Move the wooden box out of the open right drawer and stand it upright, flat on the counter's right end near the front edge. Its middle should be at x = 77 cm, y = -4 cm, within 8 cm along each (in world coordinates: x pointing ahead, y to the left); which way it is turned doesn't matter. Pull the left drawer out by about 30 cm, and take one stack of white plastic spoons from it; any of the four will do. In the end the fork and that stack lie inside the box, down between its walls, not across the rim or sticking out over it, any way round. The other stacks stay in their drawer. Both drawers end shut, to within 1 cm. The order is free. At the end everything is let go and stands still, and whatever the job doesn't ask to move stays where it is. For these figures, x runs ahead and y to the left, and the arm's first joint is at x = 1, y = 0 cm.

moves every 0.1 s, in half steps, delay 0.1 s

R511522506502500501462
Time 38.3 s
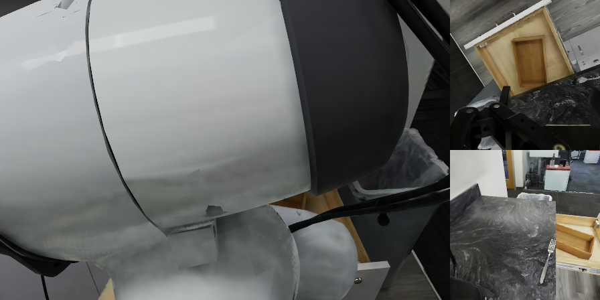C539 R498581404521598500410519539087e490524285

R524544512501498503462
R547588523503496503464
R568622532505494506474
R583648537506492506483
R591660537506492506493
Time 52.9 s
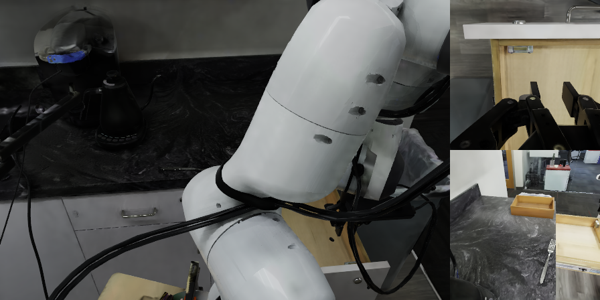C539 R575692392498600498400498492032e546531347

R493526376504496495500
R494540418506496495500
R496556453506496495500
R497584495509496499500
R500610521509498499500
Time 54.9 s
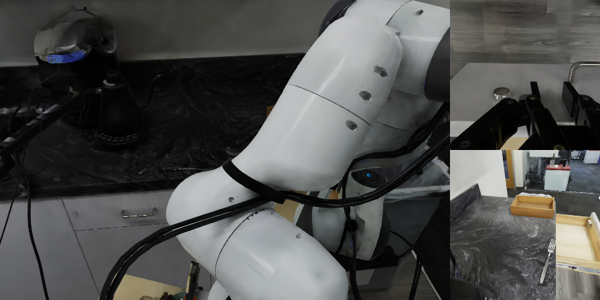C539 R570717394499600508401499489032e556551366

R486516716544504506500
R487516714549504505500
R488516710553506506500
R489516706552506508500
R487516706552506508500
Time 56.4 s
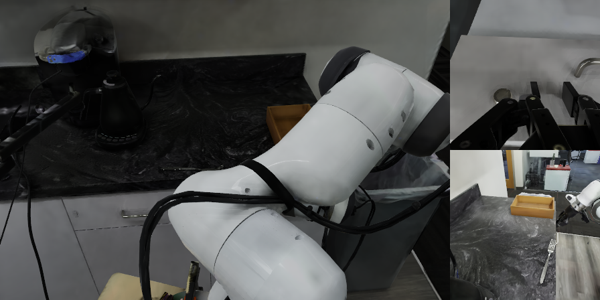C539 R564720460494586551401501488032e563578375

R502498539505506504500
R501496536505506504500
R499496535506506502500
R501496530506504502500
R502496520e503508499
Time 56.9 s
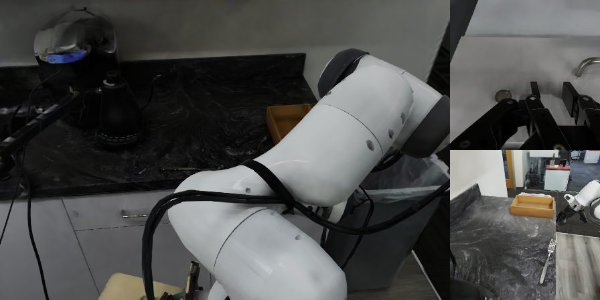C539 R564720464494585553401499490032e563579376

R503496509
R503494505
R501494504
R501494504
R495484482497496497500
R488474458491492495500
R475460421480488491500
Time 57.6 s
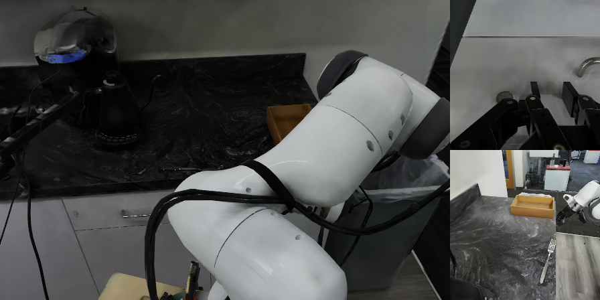C539 R564720464494585553400499491032e561578376

R462444381470484488500
R441442362465478485540
R426440357466474483540
R396448372473466481540
R370458387478458478540
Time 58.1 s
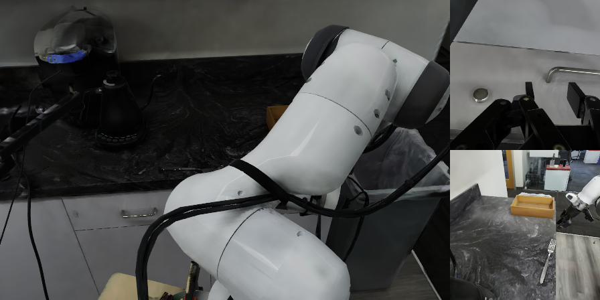C539 R553714453494591542403504478051e550567380

R347464401480448477536
R335466412485444474527
R332466420487440475519
R336464423489440474510
R343464425489440474500
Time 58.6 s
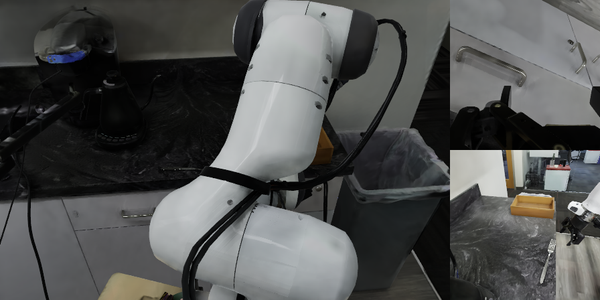C539 R518713445493595532418512445087e523557387

R351464428490440472500
R354468431492440472500
R358474432490438472500
R361482435496440472500
R364486440502440473500
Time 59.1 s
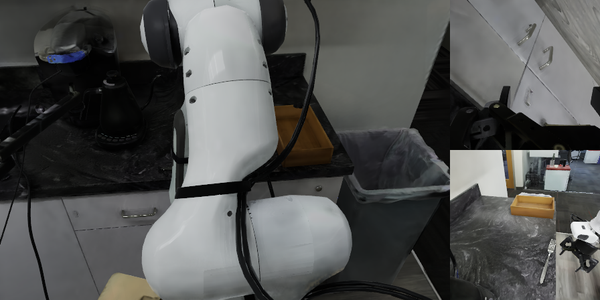C539 R484711440494596528445520419087e492553386

R366492445507440473500
R368500452508440473500
R374510462510442474500
R374520473512442475500
R399534489512448475500
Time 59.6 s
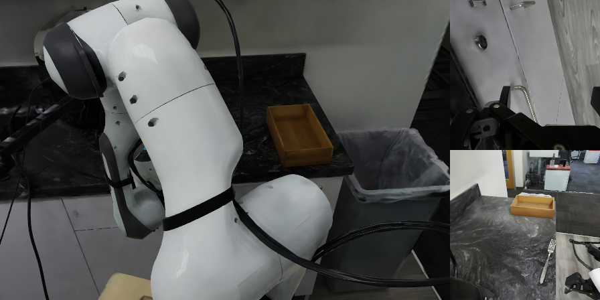C539 R448710432494595531482530406087e462555374

R419546504512454476500
R455564523508470482500
R483578541505482485500
R511582550502492488500
R529580553501496490500
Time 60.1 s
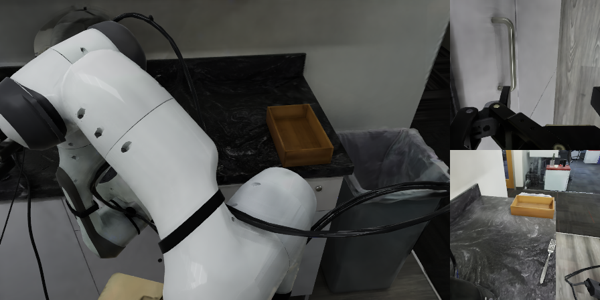C539 R426719431493593535507536407087e446566365

R536556539501498492500
R540534527500500494500
R538514514500500494500
R536502507
R536496505
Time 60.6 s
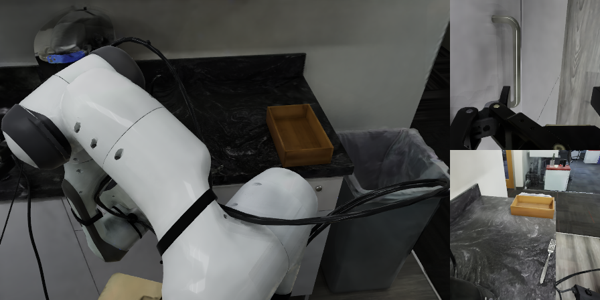C539 R425728436494593537508537407087e444576368

R539496504497500495500
R537496501497500495500
R532496498
R521496494
R507494492
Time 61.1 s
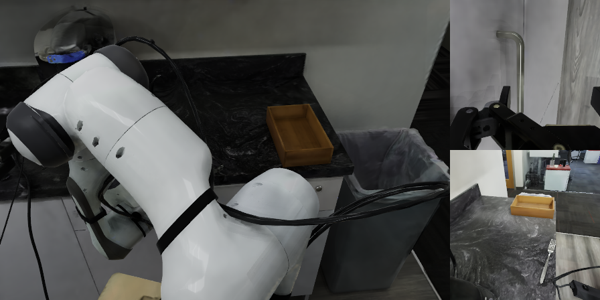C539 R430728438496593536509536407087e445576369

R498492493
R495490494
R495490494
R495494494
R495498494
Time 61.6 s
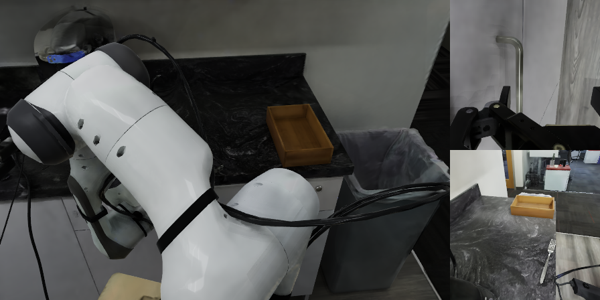C539 R431727437496593536509536407087e446575369

R497502497
R499502497
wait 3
R498514506
R498528512
R496538518
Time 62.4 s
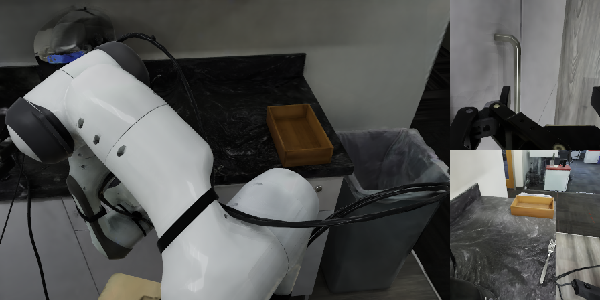C539 R431727436497594535509535407087e445575369

R495548523
R493556527
R493560529
R494550525
R493540523
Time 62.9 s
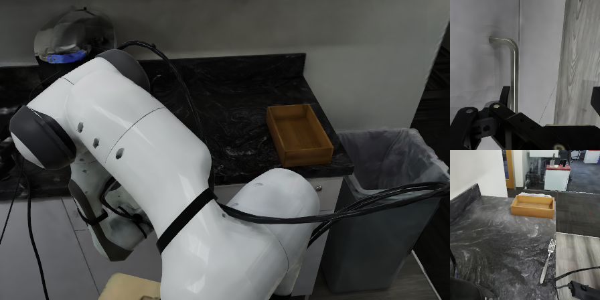C539 R431733438498594535510535407087e445579370

R492528518
R493522517
R495518496495502503500
R498516479489502501500
R501512463485502500500
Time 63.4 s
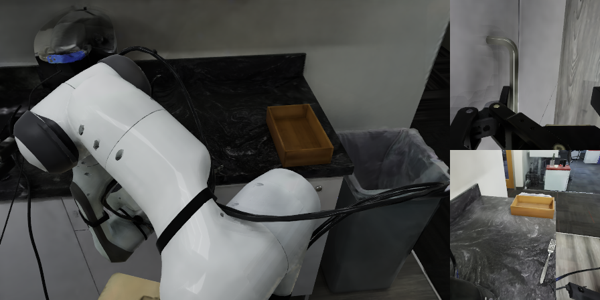C539 R430734438497594534510534407087e446580371

R503508444479502500500
R507508418480502498500
R509508394482500498500
R513510366486500498500
R515510345488498498500
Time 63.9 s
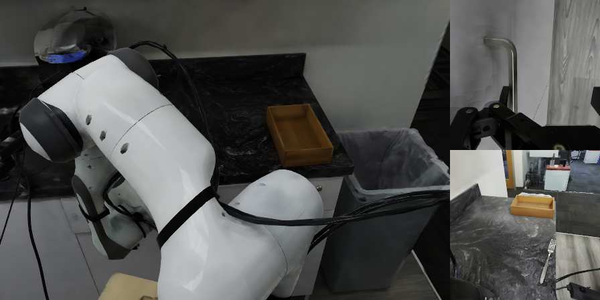C539 R431734432498596528509528405088e447577372

R517510333490500499500
R516510329492502499500
R514506343492502499500
R513502361494502500500
R510476402
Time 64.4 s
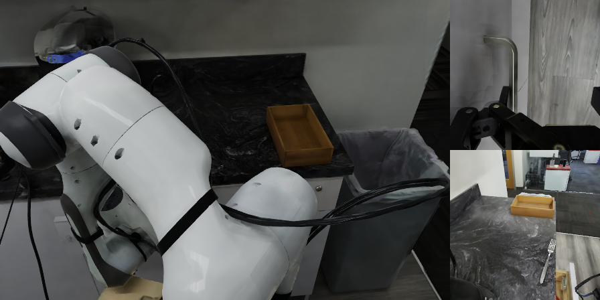C539 R433735409498597524511524404087e442574365

R509448440
R505404477
R504364501
R502338520498526506460
R500500500500500500460
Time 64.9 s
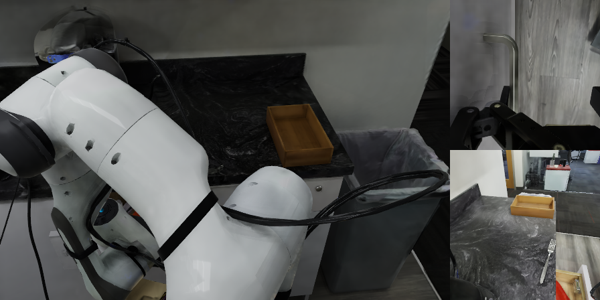C539 R433734401499598522510522403085e440573361

R500500500500500500460
R502506494500500500460
R502510486498500499460
R504514480496498499463
R505516477494500498469
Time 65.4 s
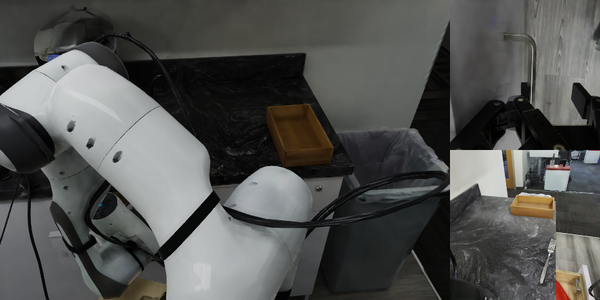C539 R433731404499597524509524403050e441571360

R505516477494502498470
R505516477494502498470
R503516476494502498537
R505516477494502498537
R505516477494502498537
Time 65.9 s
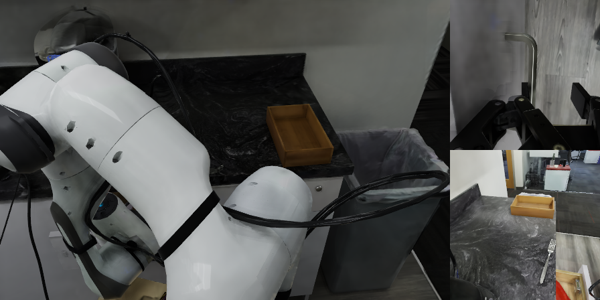C539 R433732404499597524509524403054e441571360

R504512482496502499529
R503508490498500499521
R503500497498500499513
R501494504
R502490507
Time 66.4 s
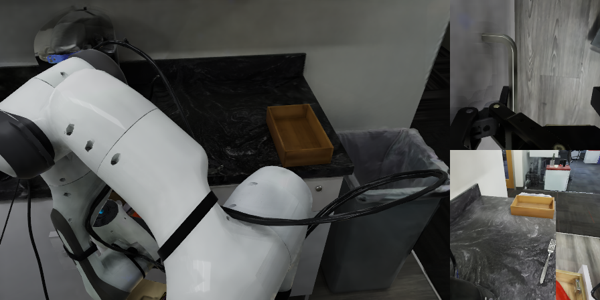C539 R433735400499597522509522403087e440573361

R502490507
R502490507
R502490507
R502490507
R502490507
R503490505
R501490503
R502490501
R503490499
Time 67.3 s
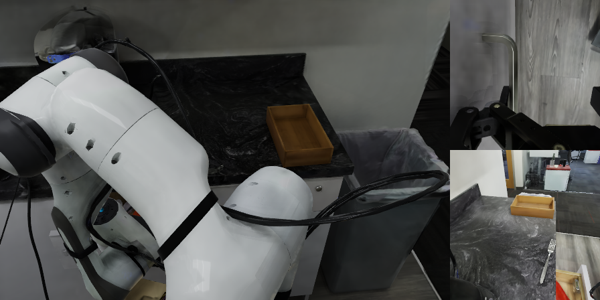C539 R433735401499598522509522403087e440573361

R503490499
R503490499
R503490499
R503490499
R503490499
R503490499503500499500
R503490499
R503490499506500500500
R503490499509500499500
R503490499511500499500
R503490499511500499500
R503490499511500499500
R502490501510500501500
R502490501510500501500
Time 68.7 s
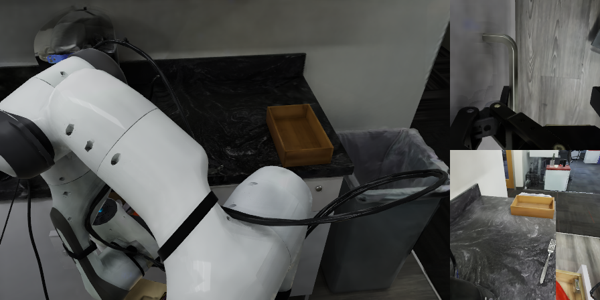C539 R433735401500597522509522403086e440573360

R502490501510500501500
R502490501510500501500
R502490501510500501500
R502490501510500501500
R502490501510500501500
R503494497510500501500
R502498492508500501500
R504502489506500500500
R503504484
R504508482504500499500
R505510478503502499500
R505510478
R505510478
R504510480
R504510480
R504510480
R503510484
R503510490
R501510498
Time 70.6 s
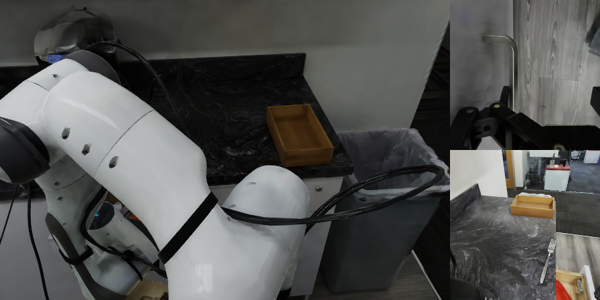C539 R434735397501597522509522403087e438573358

R500510506
R501510511
R500510513
R500510513
R500510513504500501500
R500512513506500502500
R501512511508500502500
R499512510510500503500
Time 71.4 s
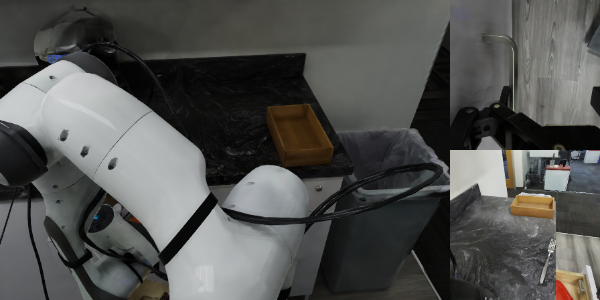C539 R434735397501597523509523403087e437574356

R499512510510500501500
R499510508513498500500
R496508507513496500500
R490506505512494502500
R484502503510494503500
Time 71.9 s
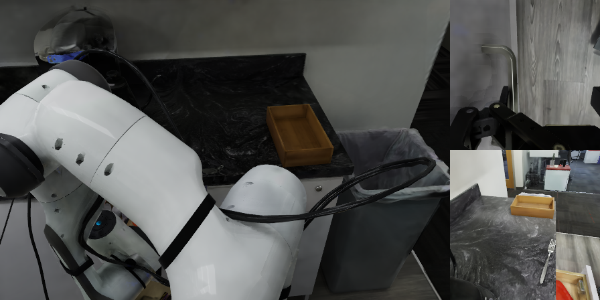C539 R436736398502596527506527404087e436576355

R485500501508492502500
R485496501508492502500
R485490501508492502500
R483482501508492502500
R482476503508494502500
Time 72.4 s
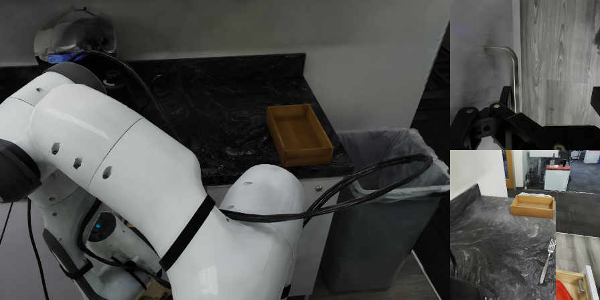C539 R436734398501596529506529404087e435576353

R480470504508494502500
R478464503506494502500
R476460503506494502500
R477456501505494504500
R477464499503494503500
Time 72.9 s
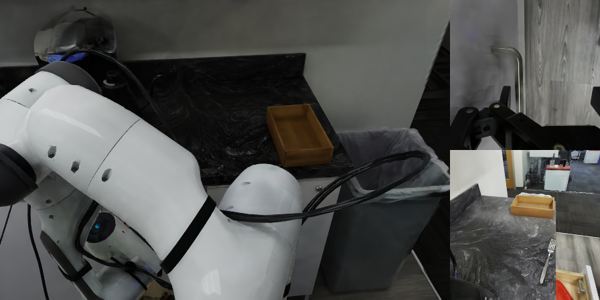C539 R436732398502595531506531405087e434574351

R479472500503494503500
R479478500503494503500
R479482502504492501500
R477484501504492501500
R477484501503492503500
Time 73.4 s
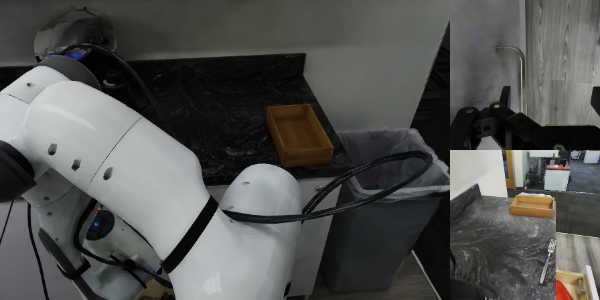C539 R437730398501595532506531405087e435572350

R479486500501494503500
R487490500
R495494503
hold
Re497502495
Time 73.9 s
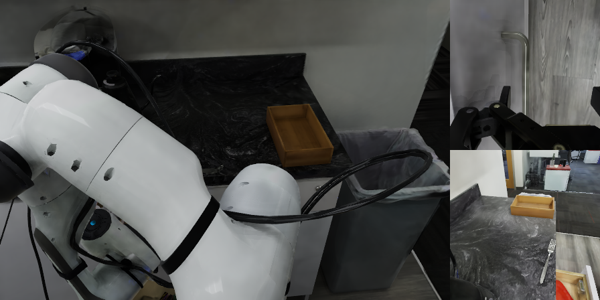C539 R433728398499595533508533406087e434571348

R504502501e497502495
hold
R499504496
R497506495
R499506496
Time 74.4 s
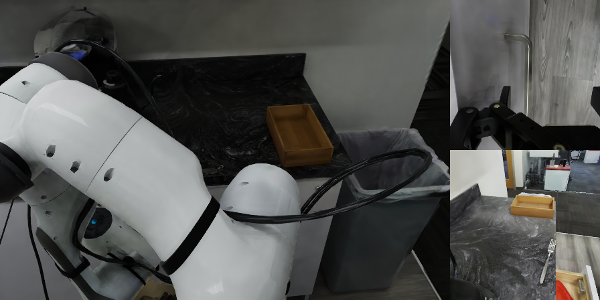C539 R434727399499595533509533406087e434570348

R501504498
R502504501
R502504501
R502506501
R502504501
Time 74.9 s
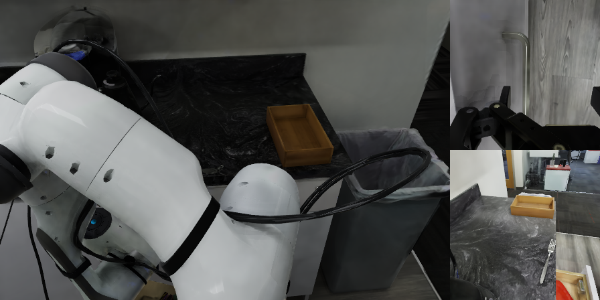C539 R434727398499595532508532406087e434570348

R500504500
R499504502
R499504502
R499504502
R497502501
R497502503
R497502503
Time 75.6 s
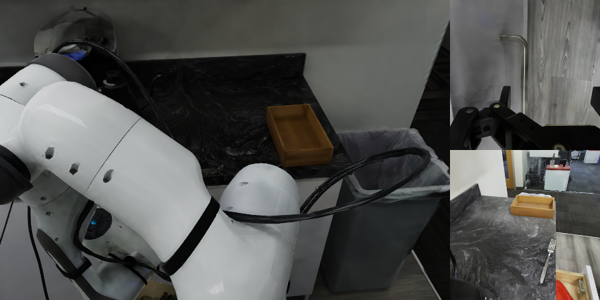C539 R434728398500595532508532406087e434571348

R497502503
hold
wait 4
R500472500
R499446497
R499400496
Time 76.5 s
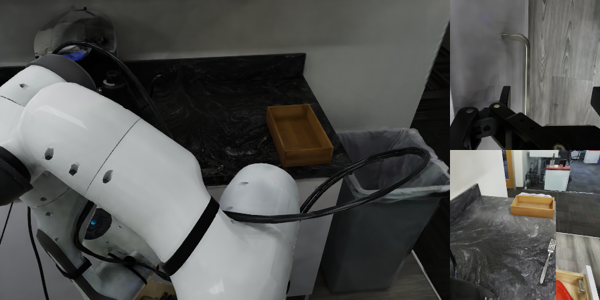C539 R434727399499594533509533406087e435568347

R501356490
R503348490493512502460
R506354494487524507460
R508378509479544512460
R513400519474560517460
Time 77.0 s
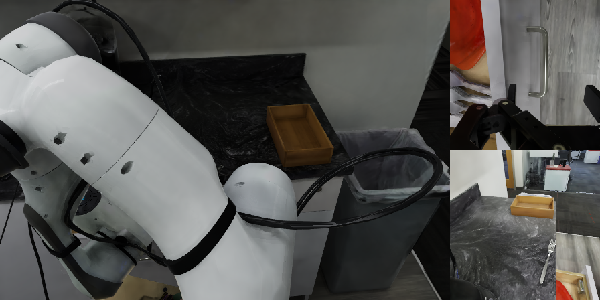C539 R432710401500595532502532405071e441554344

R511424533471570520460
R506438542469574524464
R495454549474578521473
R489464553480580517482
R482476551481580513491
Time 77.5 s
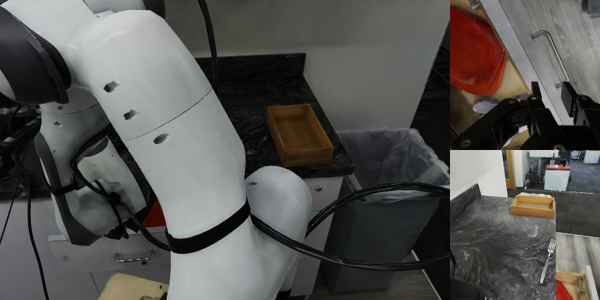C539 R435699410501598517457516411025e457540353

R475488547482580511500
R475496547482582509500
R479504554484582510500
R484518558485582508500
R488530559485582508500
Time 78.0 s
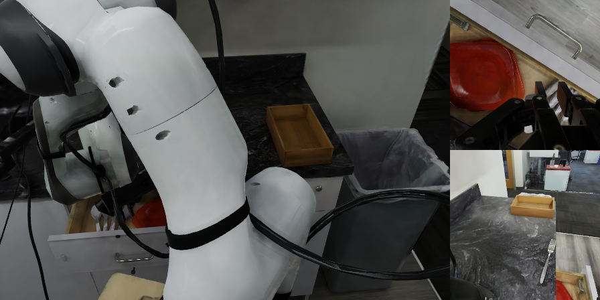C539 R432696420502600507417505445020e459541356

R488556551488568505500
R487578540492552504500
R489604522495542503500e471584558
R487620507495538503500e471594560
R488604492497528503500
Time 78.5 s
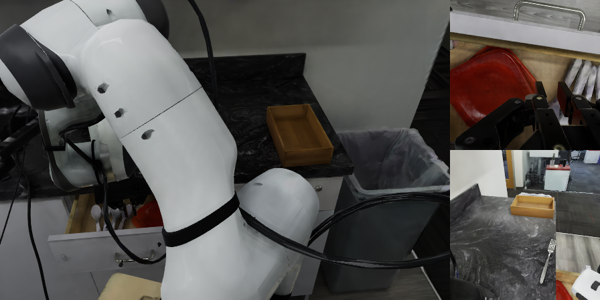C539 R432706427502600501402502479020e455549363

R489580488501520504500
R488548479503512505500
R487522475502508507500
R489506469502506507500
R494498467500504506500
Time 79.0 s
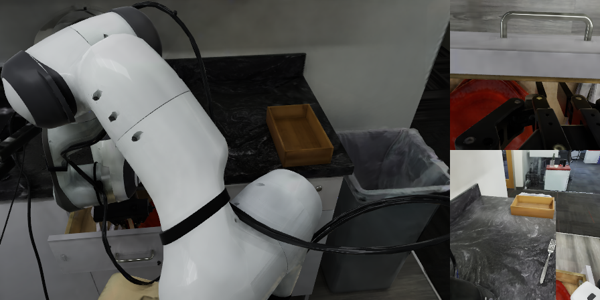C539 R431719424502600500401502489020e452559367

R502496454501504504500
R507494446
R509492419
R513492387
R517492348
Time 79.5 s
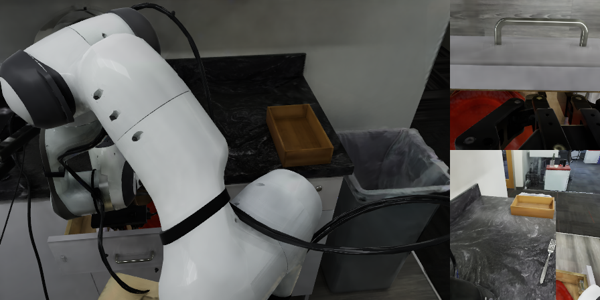C539 R431719421501600503400501490020e451558366

R519492319493500502500
R520490324491500501500
R521488341492500499500
R519484388494500500500
R516480436
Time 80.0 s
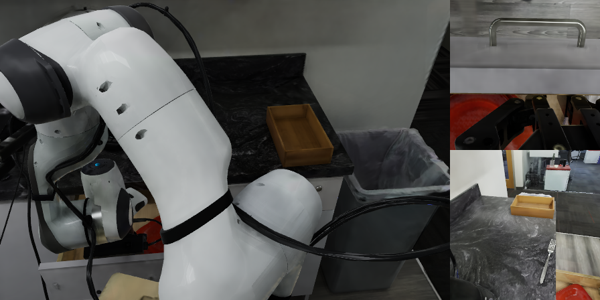C539 R432721398501600501400501490020e451555363

R513476473
R509474490
R506476494
R504478493
R504486493
